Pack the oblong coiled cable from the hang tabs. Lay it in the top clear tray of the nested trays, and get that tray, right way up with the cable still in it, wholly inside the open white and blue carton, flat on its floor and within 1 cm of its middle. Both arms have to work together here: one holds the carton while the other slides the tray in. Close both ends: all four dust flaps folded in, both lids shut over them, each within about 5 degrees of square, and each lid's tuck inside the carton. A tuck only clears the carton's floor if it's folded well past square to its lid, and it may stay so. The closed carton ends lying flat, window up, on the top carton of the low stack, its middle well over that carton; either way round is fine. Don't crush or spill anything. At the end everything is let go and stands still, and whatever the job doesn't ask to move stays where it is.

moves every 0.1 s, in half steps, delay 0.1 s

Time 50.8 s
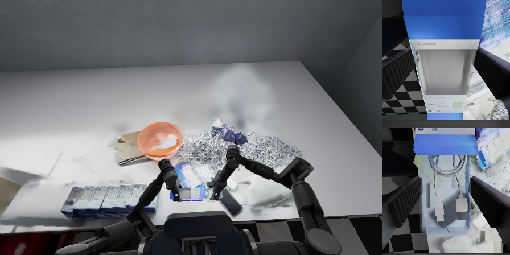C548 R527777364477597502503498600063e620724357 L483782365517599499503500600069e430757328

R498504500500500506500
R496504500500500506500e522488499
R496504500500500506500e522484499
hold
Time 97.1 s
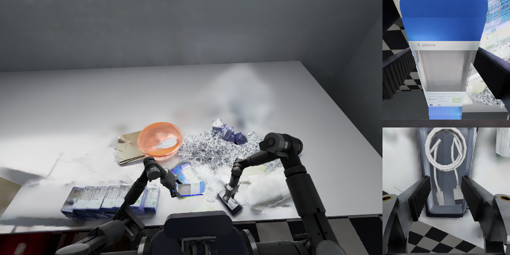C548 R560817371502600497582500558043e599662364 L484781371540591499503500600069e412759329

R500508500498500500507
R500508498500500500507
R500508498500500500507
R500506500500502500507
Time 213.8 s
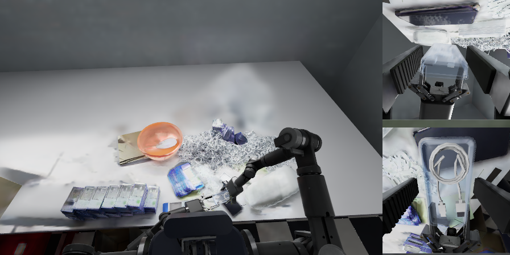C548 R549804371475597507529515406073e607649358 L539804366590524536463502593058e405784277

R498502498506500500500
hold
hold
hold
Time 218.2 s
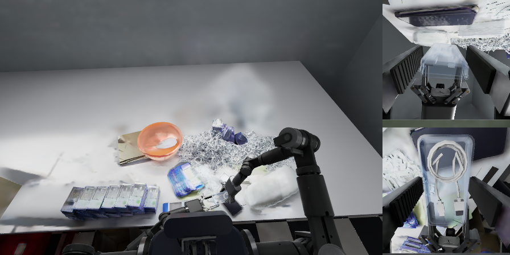C548 R549803371481598502531508405061e607651359 L539804366590524536463502593057e404784277

R500492502504500490490
R500492500504500490490
R500496500502500494490
hold
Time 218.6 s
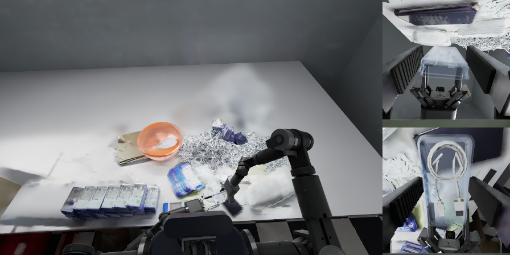C548 R549802371486599505532509406061e600647358 L539804366590524536463502593057e404784277

hold
hold
R502502500500500502490
R500504500498500506490
R500504502498500508490
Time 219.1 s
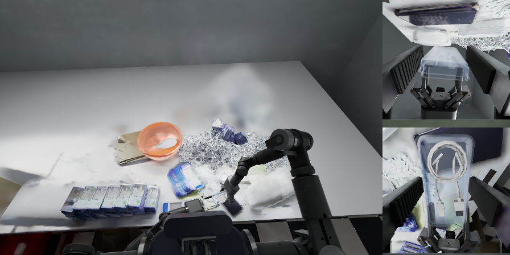C548 R549803371485599504533509406061e601648358 L539804366590524536463502593057e404784277

R498504502498500506490
R500504500498502506490
R498506500498502508490
R500506498498500508490
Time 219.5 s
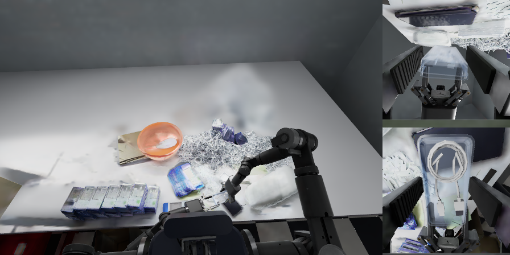C548 R549803370481598502532509406061e607651359 L539805366590524536463501593057e404784277

R500504500498500508490
R500504500498502506490
R500506498498502506490
R500506498498500508490e540524502
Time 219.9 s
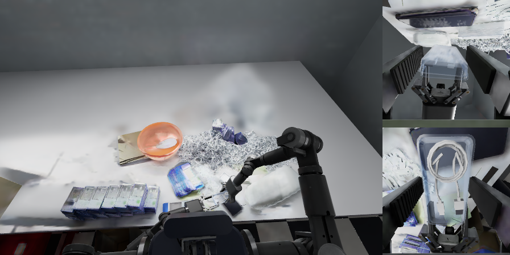C548 R549804370476597501532509406061e614654360 L538805366590525536463501593057e404784277

R502504498498500506490e534520502
hold
hold
hold
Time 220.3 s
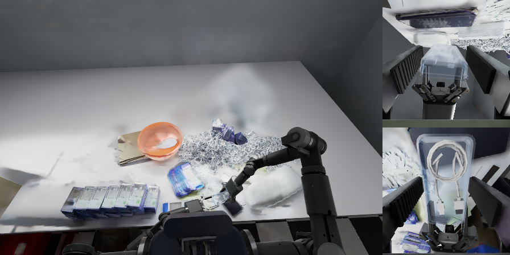C548 R549805370473596500532509406061e618656360 L538805366590525536463501593057e404784277

hold
L500500500500500500514
L500500500500500500510
L500500500500500500508
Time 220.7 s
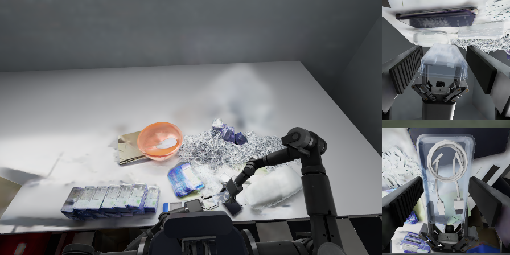C548 R548805370473596500532509406061e618656360 L538805366590525536463501593065e404784277

hold
hold
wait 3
L502496504512504505500
L506490508522506507500
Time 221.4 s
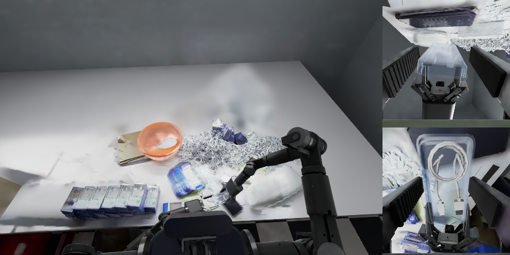C548 R549805370473596500532509405061e618656360 L539805366590525536464497593066e404784278

L504492506514504505500
hold
hold
hold
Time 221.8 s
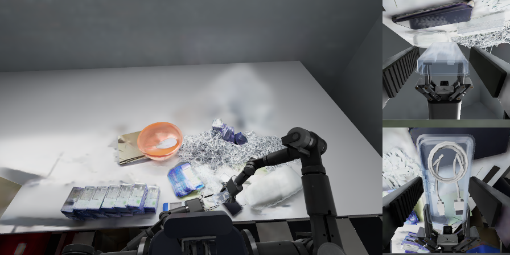C548 R549805371473596500531509405061e618656360 L539804367590524536466491593066e403784279

hold
L500500500498498500500
L502502498494498498500
L504502498492498496500
L502504498494498498500
L502504498496498498500
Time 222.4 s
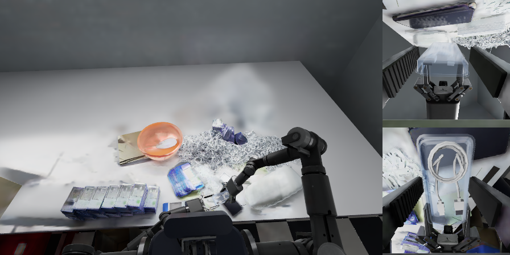C548 R549805371474596500532509406061e618656360 L539805367590524536464495593066e404784279

L502504498494498498500
L502504498492498498500
L502502498494498498500
L502502498494498498500
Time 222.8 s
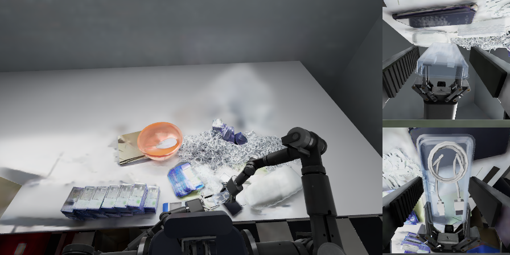C548 R549805371474596500532509406061e618656360 L540805367590524536463499593066e405784278

hold
hold
hold
hold
L500502500500500500476
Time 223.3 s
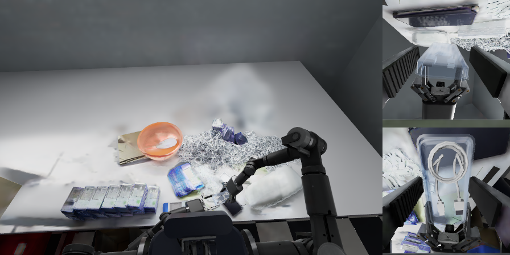C548 R549805371474596500532509406061e618656360 L540805367590524536463501593066e405784277

L500502500500500500476
L500500500500500500484
L500500500500500502486
L500500500500500500486
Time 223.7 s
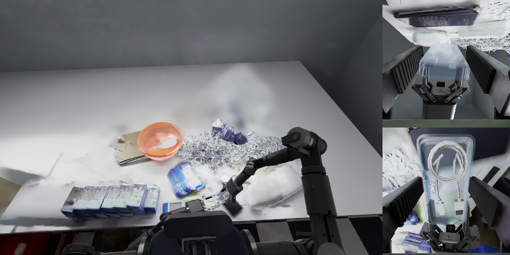C548 R549805371474596500531509405061e618656360 L540805367590525536463501593057e406784277

L500500500500500500486
hold
hold
hold
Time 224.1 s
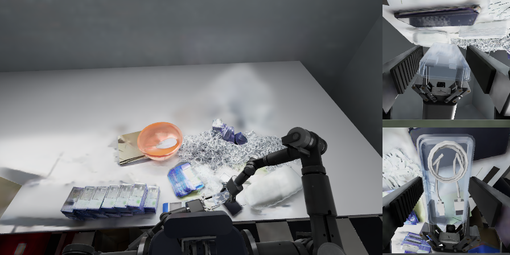C548 R549805371474596500532509406061e618656360 L540805366590524536463501593057e406784277

hold
L500502500508502502490
L498502502514504505490
L498506502516504507490
L498506502518506507490
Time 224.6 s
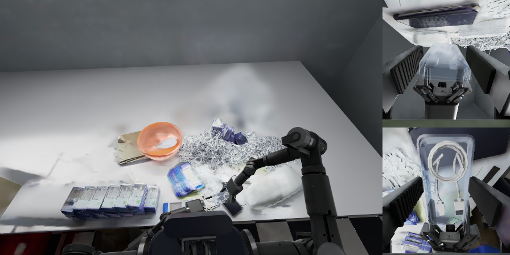C548 R549805371473596501531509406061e618656360 L540805367590524536463497593057e404784279

L500504500514504507490
L498500500508502504490e504500498
L500500498
hold
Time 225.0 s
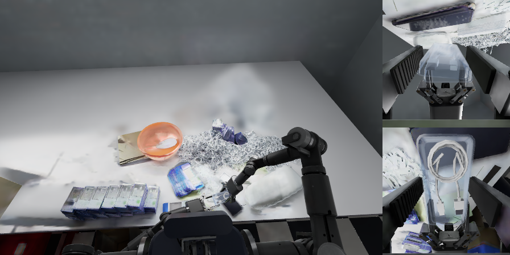C548 R549805371473596500531509405061e618656360 L540806367590524536466490593058e403784280

hold
L498502502508502502490
L498504502514504505490
L498506502516504507490
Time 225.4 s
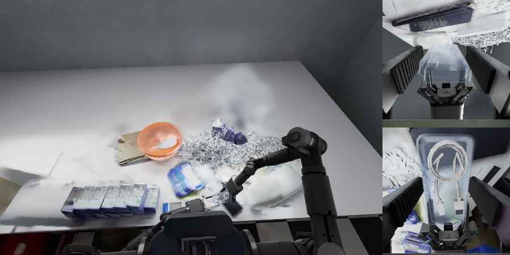C548 R549805371473596500532509406061e618656360 L540806367590523536467486593058e403783281

L498504502516504507490
L500502500508504504490
hold
Le508502492
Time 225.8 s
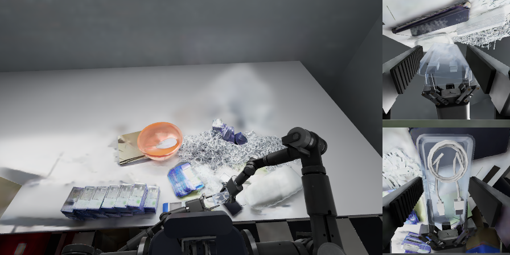C548 R549805371473596500531509405061e618656360 L540806367590524536469479593058e401783282

Le508502490
hold
hold
hold
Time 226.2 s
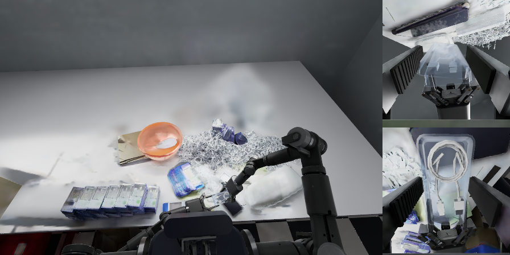C548 R548805371473596500532509406061e618656360 L539806368590524536469478593058e402783282

hold
L498502502508502502490
L498504502514502505490
L498504502514504507490e500500500
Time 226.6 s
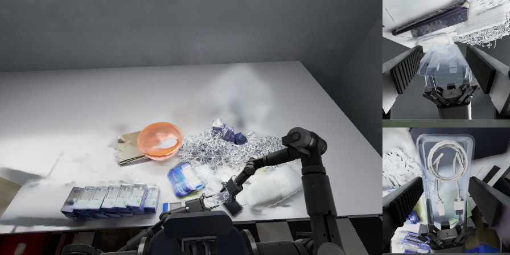C548 R549805371473596500532509406061e618656360 L539807368590524536470473592058e401783282

L498504502514504507490
L498502504514504505490
L498504502514504505490
L498502502508502504490e502500498
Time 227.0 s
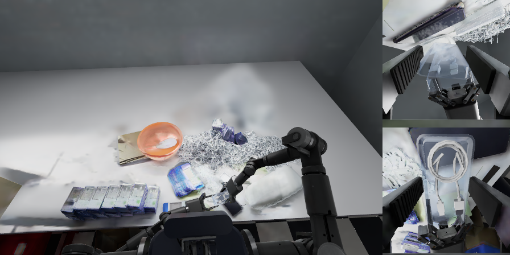C548 R548804371473596500531509405061e618656360 L539807368590524536474463589058e400783283

Le506502492
hold
hold
hold
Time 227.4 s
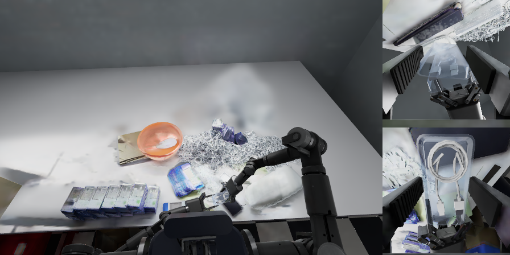C548 R548804371473596500531509405061e618656360 L539807368590524536475461589058e400783284

L498502500
L498504500502500500490
L498504500504500502490
L498506500
L500506500502502500490
L498506500
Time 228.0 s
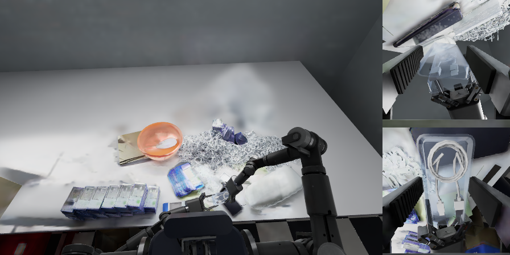C548 R549805371473596500532509406061e618656360 L539808368590523536475460588058e400783283

L498506500e509502488
Le513504483
hold
hold
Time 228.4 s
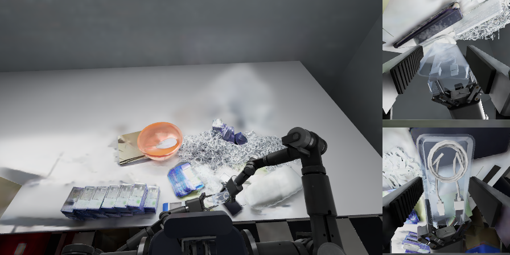C548 R548805371473596500531509405061e618656360 L539808369590523536476459588058e401783283

hold
L498502502508502504490
L498502504514504507490
L498502504514504505490
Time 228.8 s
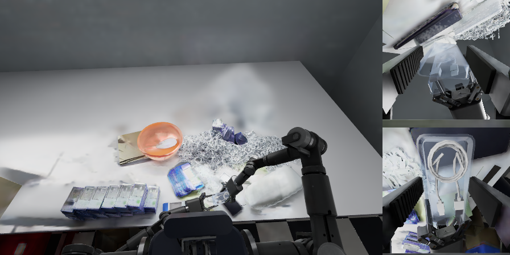C548 R549805371473596500532509406061e618656360 L539808369590524536478455586058e401783284

L498504502512502505490
L498504502512502505490e504502494
L500502502514504505490
L498502504514504507490
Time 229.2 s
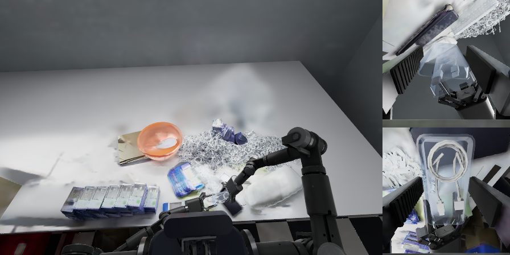C548 R548805371473596500532509406061e618656360 L538808370590523536481446582058e399782285

L498502502510504504490
hold
Le509504488
Le513504485
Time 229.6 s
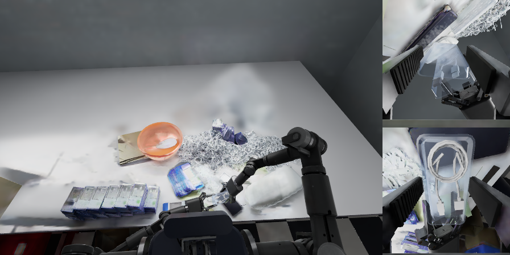C548 R548805371473596500531509405061e618656360 L538809370591524535485440578058e399782286

hold
hold
hold
L498502500504500502490
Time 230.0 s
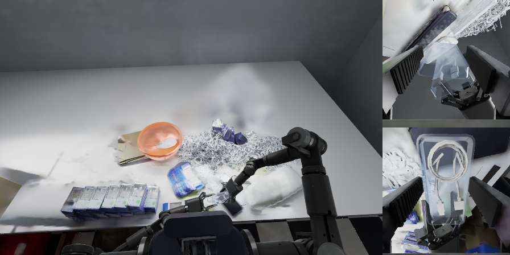C548 R548805371473596500531509405061e618656360 L538809370590523536484441579058e399782285

L498504502506502502490
L500504502508502502490
L496504506510502504490e504500496
L498504502506502504490e508502490
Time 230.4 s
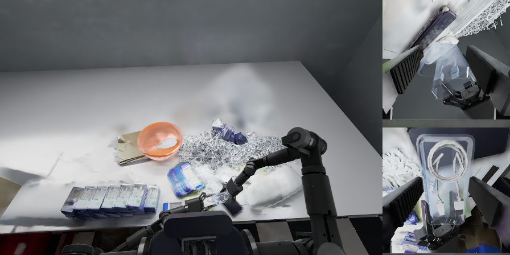C548 R549805370473596500531509405061e618656360 L538809370591523536487436576058e399782286

L498500504506500502490
L498502504508502502490
L496506504508502504490
L496506504508502504490e504502496
